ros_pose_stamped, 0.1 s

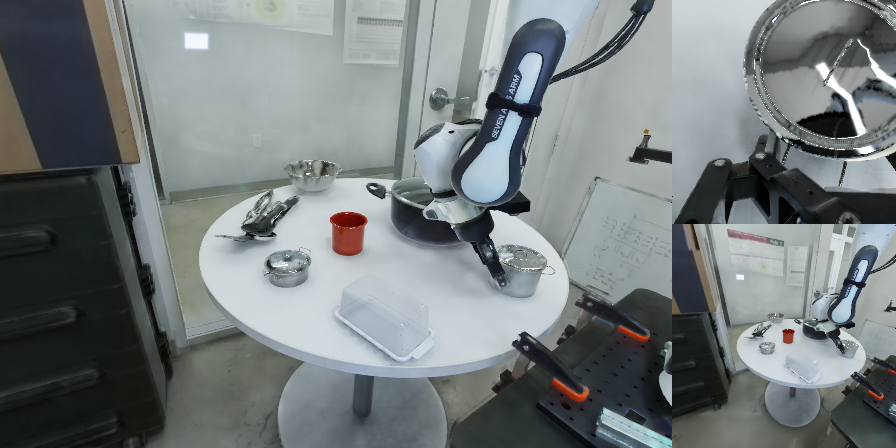R 366 -95 25, -36 -40 -84, -76 65 2, 73. Camera 34 548 449, 74 -50 -44, -55 -83 2
pose: {position: {x: 0.3655, y: -0.0946, z: 0.0253}, orientation: {x: 0.406, y: -0.869, z: 0.109, w: 0.260}}
gripper: {position: 0.0727}

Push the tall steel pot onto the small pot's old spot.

pose: {position: {x: 0.3652, y: -0.0980, z: 0.0290}, orientation: {x: 0.402, y: -0.869, z: 0.120, w: 0.261}}
gripper: {position: 0.0730}
